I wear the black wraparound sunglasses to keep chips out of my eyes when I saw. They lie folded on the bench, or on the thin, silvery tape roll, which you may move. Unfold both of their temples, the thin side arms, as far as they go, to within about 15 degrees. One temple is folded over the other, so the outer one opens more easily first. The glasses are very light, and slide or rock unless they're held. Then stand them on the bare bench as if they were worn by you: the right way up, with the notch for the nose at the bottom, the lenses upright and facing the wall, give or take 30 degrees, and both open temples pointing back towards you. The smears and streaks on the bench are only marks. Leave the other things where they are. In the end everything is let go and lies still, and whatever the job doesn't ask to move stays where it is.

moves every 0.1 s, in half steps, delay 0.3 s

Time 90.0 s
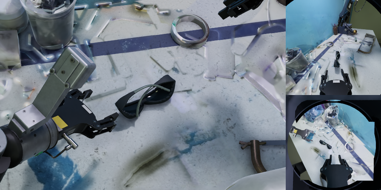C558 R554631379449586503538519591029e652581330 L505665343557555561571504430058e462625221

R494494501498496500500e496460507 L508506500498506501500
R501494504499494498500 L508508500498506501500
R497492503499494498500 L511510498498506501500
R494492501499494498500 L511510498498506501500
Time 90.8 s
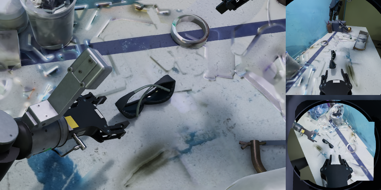C558 R551628378451587496530521593029e648572334 L510668342562558553564502423058e460625225

hold
hold
hold
hold
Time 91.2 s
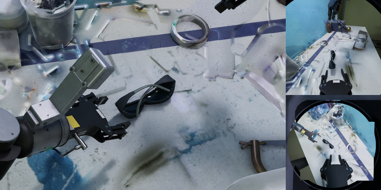C558 R551628378452587496530521593029e648570334 L510668342562559552563502423058e460625226

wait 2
L505524513504504493500
L509544525506508485500
L506536518503504488500
L512522519
L522518520501502496500
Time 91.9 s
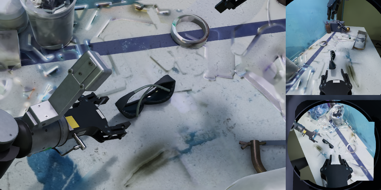C558 R551628378452587496530521593029e648570334 L511673344566554551561501420058e461627228

L522518520
L513510513
L512506511
L514506511
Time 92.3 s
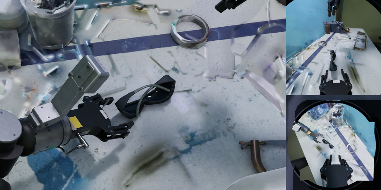C558 R551628378451587496530521593029e648570334 L514678347568553551560500420058e464630232

L514506509
L514506509
L510504509
L510504509
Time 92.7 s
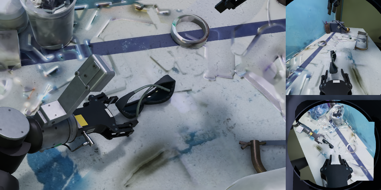C558 R551628378451587496530521593029e648570334 L516679349568553551560500420058e465631235

L510504509
L511502507
L505500505502500499460
L503500503502500499460
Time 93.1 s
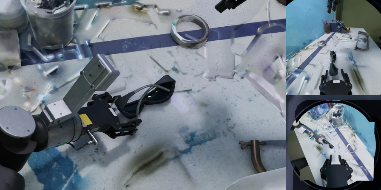C558 R551628378451587496530521593029e648570334 L518681350568553551560500420058e466632236

L501498502500500498460
L501498502500500500465
L501498502500498500465
L502498500500498498465
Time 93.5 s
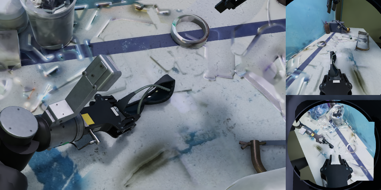C558 R551628378451587496530521593029e648570334 L518681351569552551559500420036e467632236

hold
hold
hold
hold
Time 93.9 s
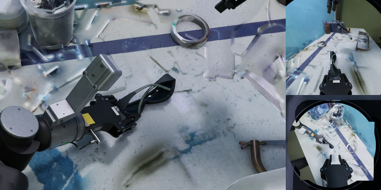C558 R551628378451587496530521593029e647570334 L518681351569552551560500420036e467632236

R497500497498496500500 L500476500502500500490
R491502494496492499500 L502452500505502503490
R489502493495492497500 L499436504515504508490
R489502493495492497500e479470512 L499432504521504509490
R489502495497490497500e479468512 L501432506526504510490
R490500498497490495500 L502430509532506512490
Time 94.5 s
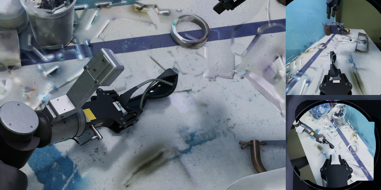C558 R550628377453588491526524593029e645568336 L519672351568550553559505419036e466631235

R489500495497492497500 L503432507532506514490
R487502493496492499500 L501434506532506514490
R495502497 L501460504519504508490
R495502497499496498500e483474504 L499476504519504508490
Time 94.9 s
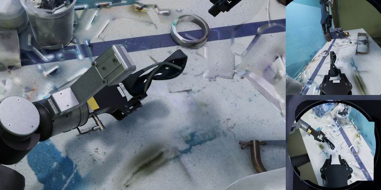C558 R547629376455588485521526594029e641564338 L519658353566544561555527421036e463629232

R491502494497492497500e476470507 L501472506528504513490
R490500498497490495500 L501478502532506514490
R489500495497492497500 L502488500532506512490
R489502493497492497500 L500498500530506511490
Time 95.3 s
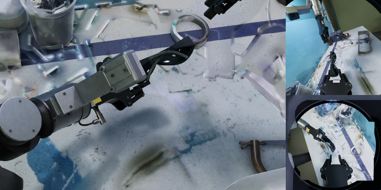C558 R545629374456588481516529594029e637561339 L519650355565537566550545426036e462628231

R489502493495492497500 L502500499528506513490
R487502495495492497500 L502498500530506513490
R487502495497490497500 L502496500530506511490
R487506493496490499500e472482506 L501498502530506511490
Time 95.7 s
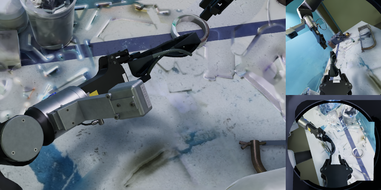C558 R543629373460588475511532594029e632559341 L519647355565526571541566437036e462628229

R488508491496492499500e472482504 L503498503530506511490
R497506497 L502498500515502506490
R495504497499498498500 L501496502511502505490
R493506494499496498500 L501494502517504506490
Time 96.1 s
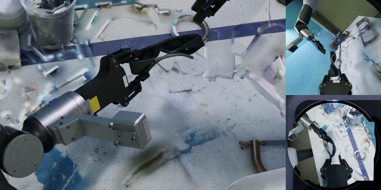C558 R540631372462588470505534594029e627557342 L520646356567515573531583454036e463628229

R492510492497494497500 L501496502519504506490
R493510494 L501496502513502505490
R495508495 L501496502511502505490
R495508495498498500500 L501494502513502505490
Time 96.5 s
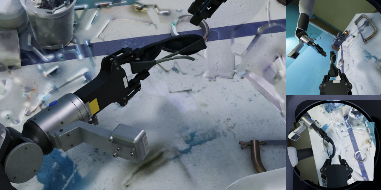C558 R539631371464588468503535594029e624556343 L520646356568510573527589463036e464629229

R495506495e490492500 L501498502508502502490
R499504496e494490499
hold
hold
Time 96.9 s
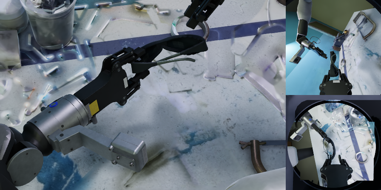C558 R537633370465587466502537593029e622556343 L520645356569507573524592469036e465630230

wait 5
R495516497501500496500
R490530491501500494500
R487532487501500494500
R489526487
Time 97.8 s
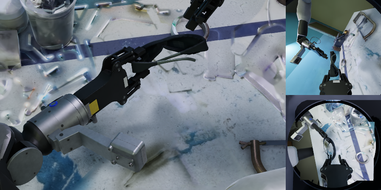C558 R538634370466588468503536593029e621555343 L520645356569507572524592469036e465630230

R491520488
R492518490
R494514492
R494512492
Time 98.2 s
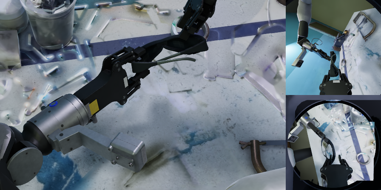C558 R536639368468589468504534594029e619557344 L520645356569507572524592469036e465630230

R494512492
R494514492
R494510492
R495504495498500500471
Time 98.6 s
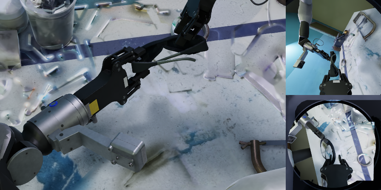C558 R535642367468589468504535594029e619559344 L520645356569507572524592469036e465630230

R497500497498500500471
R499500498500500500484
R500502500500500500490
R500500500500500500490
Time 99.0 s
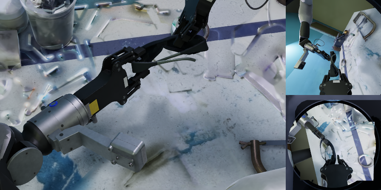C558 R534643367468589468504535594011e618560345 L520645356569506572524592469036e465630230

R500500500500500500490
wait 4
L500498500500500500523
L500498500500500500523
L500500500500500500519
hold
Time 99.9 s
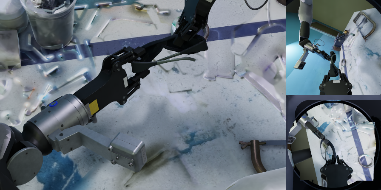C558 R534643367468589468504535594011e618560345 L520645356569507572524592469038e465630230

hold
hold
hold
L483498484
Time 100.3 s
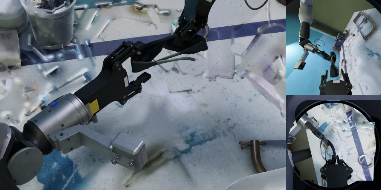C558 R534643367468589468504535594011e618560345 L520645356569506572524592469058e465629229

L468498468
L463500465499498498488
R500500502502502500490 L468500468495498495488
R503502507513506505490 L482500481492496492480
R504502511521508509490 L494500492491496488486
R506502510524510512490 L499502498491496486479
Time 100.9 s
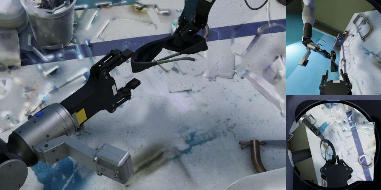C558 R534643367468590469504534594011e620560344 L514644350568505573527591468047e463627225

R506502512527512515490 L500504500489496485486
R508502510527512515490 L502504500488496483481
R508504510528512513490 L502502500490496483487
R506504510530512513490 L502504500490496483484
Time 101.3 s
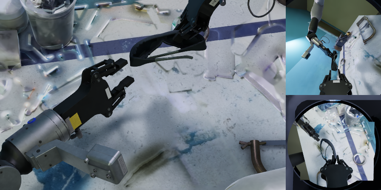C558 R535644371459591489510516598011e630562342 L513644350567504575537585463022e462626223

R506504508529512515490 L502506500488496483491
R509504506527512515490 L501506502484494480500
R508506508528512513490 L503504503483492476500
R508506510528512513490 L507502504482492471500
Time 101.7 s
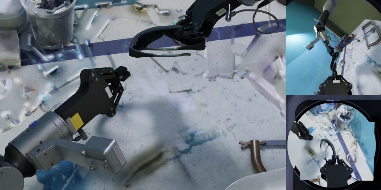C558 R536644375450586515518494598011e641567338 L513644350564501576549576458000e463626222

R508506508528512513490 L509502504481492469500
R508508508528514513490 L509502504481492469500
R509510506528512513490 L509502504481494469500
R509512506528512513490 L509502504479494468500
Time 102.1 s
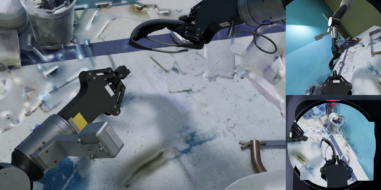C558 R537644378445574538529474592011e648572334 L513644352559499581566558452000e465627221

R510512509526512512490 L509502506479492468500
R509514506526512512490 L511502507481492469500
R510512509528514513490e500548492 L511502507481492469500
R507516504526512510490e494550492 L511500507481492469500
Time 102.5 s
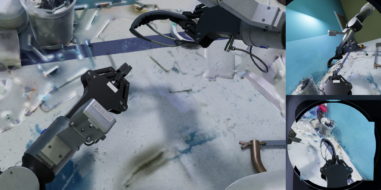C558 R538644382442557558540458581011e650578332 L514644353554498584580533450000e469628220

R507516506524512512490 L513498507481492469500
R505512505519510508490 L513500507481492469500
R504514501513506505490 L510498509481492467500
R500506500507502504490 L510498511481492467500
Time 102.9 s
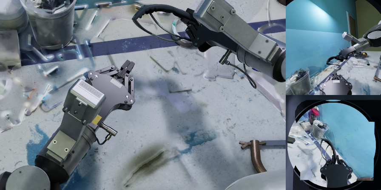C558 R540644385444536575552446566011e650586331 L515645355548499588588507452000e473630219

R502508500 L510498511481492469500
L510498511481490469500
L507498512481490469500
L507498512481492469500
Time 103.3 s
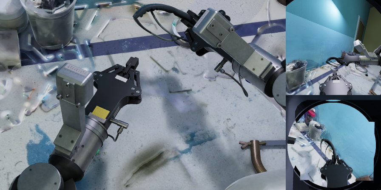C558 R540646385445531578555444561011e648590331 L517645357543501590588478458000e479633218

L507496512481492469500
L507496514481490469500
L507496514482490469500
L507496516482490469500
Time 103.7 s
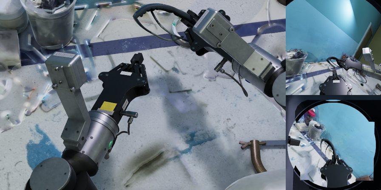C558 R540646385445531578555444561011e648590331 L519645360538506592583453469000e486635218

L507498516481490469500
L506494518481492467500
L506492518483492467500
L506494520482490469500
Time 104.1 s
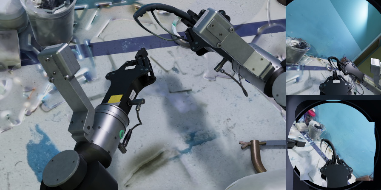C558 R540646385445531578555444561011e648590331 L521646363533512594571431484000e494637220

L508494520481490469500e523508524
L505494522482490469500e510508527
L510494521485494474500
L507496514490496483500
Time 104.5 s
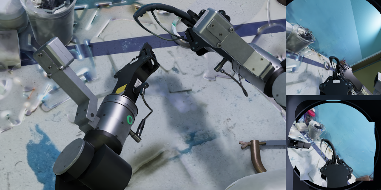C558 R540646385445531578555443561011e648590331 L522646366530519593552414500000e503639224

L503496513491496486500e488504516
L503498513490494483500e477504517
L507500514489496485500
L506500510494498488500
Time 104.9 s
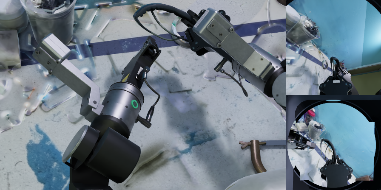C558 R540646385445530578555443561011e648590331 L524645370530523593537408511000e505640228

L502498509494498488500e480502514
L502500509493496488500e472504516
L503498507
hold
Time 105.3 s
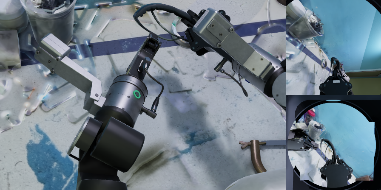C558 R540646385445530578555443561011e648590331 L525646372530525592526405518000e503641231

hold
hold
L506506520498500501500
L513512540
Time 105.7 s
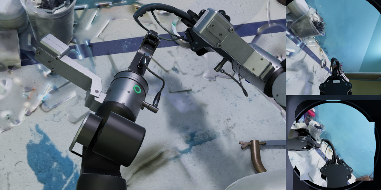C558 R540646385445530578555443561011e648590331 L525645372530526592525405519000e501641234

L513508542498500500500
L511508533e471502538
L502516511e456500512
L494528488
L488538473
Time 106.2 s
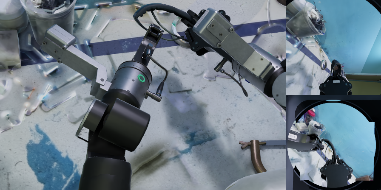C558 R540646385445530578555443561011e648590331 L527648380529528592524405521000e500642238

L482544461
L463536467
L450522476e466490471
L452508487e469492483
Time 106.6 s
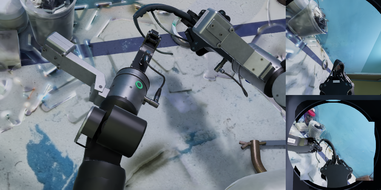C558 R540646385445531578555443561011e648590331 L525654376530527591525405520000e494641236

L456504494
L472498498
L484498498
L493496488
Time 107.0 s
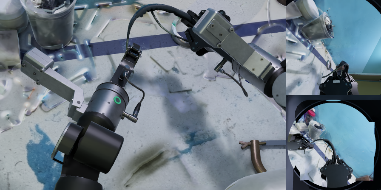C558 R540646385445531578555443561011e648590331 L517656372530528591525405521000e490640232

L495494476
L513484480502500500500
L529474488504500499500
L544470504
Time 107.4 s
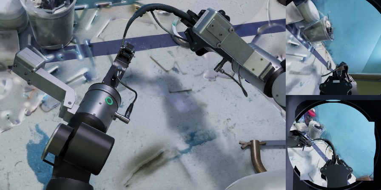C558 R540646385445530578555444561011e648590331 L515655370530528591525405521000e489639231

L544476514505502497500
L538474521507502497500
L529482517
L525484514502502499500
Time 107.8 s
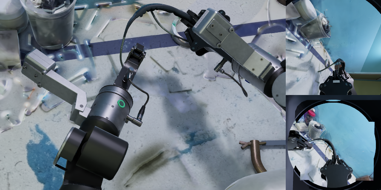C558 R540646385445530578555444561011e648590331 L522650370530525592524405518000e491640230

L514490509
L511492507
L513492507502500500500
L515490508
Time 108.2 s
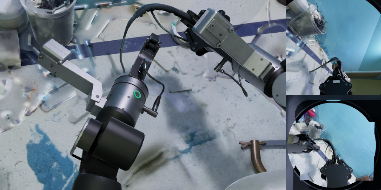C558 R540646385445530578555444561011e648590331 L526648373531523592524404516000e493641233

L515492508502500499500
L512492509e491500512
L512492509e487500511
L507494504
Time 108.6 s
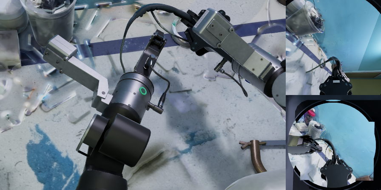C558 R540646385445530578555444561011e648590331 L529646375531522592524404515000e494641235

hold
hold
hold
L506504520506500499500
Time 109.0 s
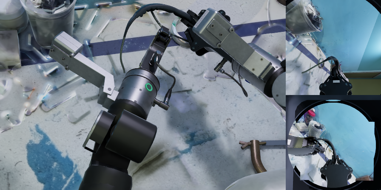C558 R540646385445530578555443561011e648590331 L530646376531522592524404515000e493641237

L514510538511498498500
L514516538506496499500
L513512532
L502518509501498496500e491500510
L494528490499496494500e486498489
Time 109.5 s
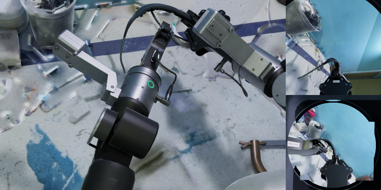C558 R540646385445530578555443561011e648590331 L532647381530518594523403511000e494641240

L497544470497492493500
L504550458496490491500
L517552453494490488500
L525546454496490489500
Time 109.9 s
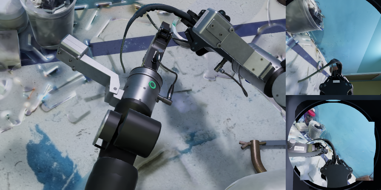C558 R540646385445531578555443561011e648590331 L531651381526515595519402510000e495641239

L536538459496490489500e519496470
L541534464496490489500e515496479
L532520479497496493500
L526516485497498495500
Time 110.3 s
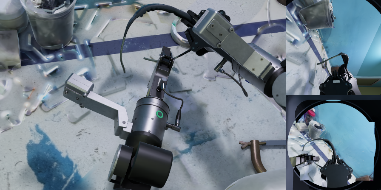C558 R540646385445531578555443561011e648590331 L534660372519516597510402514000e499641232

L523510489499496494500
L521510488
L512506493e485500505
L501500488e473500502
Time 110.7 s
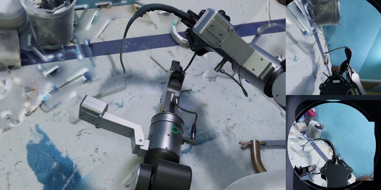C558 R540646385445531578555443561011e648590331 L540663369517516597506401515000e500640230

L498496483
L496496483
L497498487
L495498487
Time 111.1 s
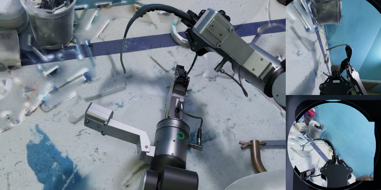C558 R540646385445531578555444561011e648590331 L540663367517515597505401515000e499640229

L495498487
L493498486e481496492
L493498488e481496494
L497498493
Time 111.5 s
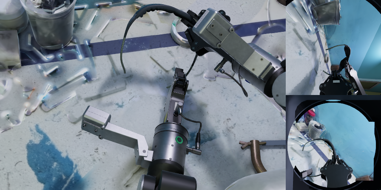C558 R540646385445531578555444561011e648590331 L540662364517515597505401515000e497640227

L500500498
hold
hold
R495516495489494495490 L491494488
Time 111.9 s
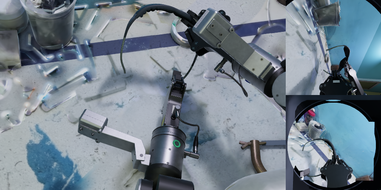C558 R540646385445531578555444561011e648589331 L539662363517516597505401515000e494639226

R488532491478486491490 L478486479
R489536495474484488490 L463486481
R490538498474484488490 L456488488
R488540497474484488490 L450488493
R488540497474484488490 L450488495
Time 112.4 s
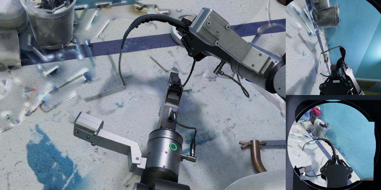C558 R538652383441544567546450573011e648587331 L535659360517516597504401515000e492638223

R485540494474482488490 L460490497
R485540494472482487490 L472494498
R485542494472484487490 L486498497
R484542496474484488490e467506517 L494500499
